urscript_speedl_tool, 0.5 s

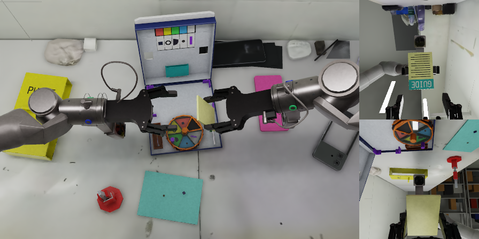R 71 648 250, -87 50 0, 0 -1 -100, 55. L -13 636 251, 100 -3 1, -1 0 100, 69. Camera 863, 1 94 34, 100 -1 0

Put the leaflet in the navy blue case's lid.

speedl(in_tool([-0.001, -0.001, 0.000, 0.00, -0.01, 0.01]), a=5) # right
rq_move(206) # right
speedl(in_tool([-0.003, 0.000, 0.035, 0.00, 0.00, 0.00]), a=5) # left
rq_move(0) # left
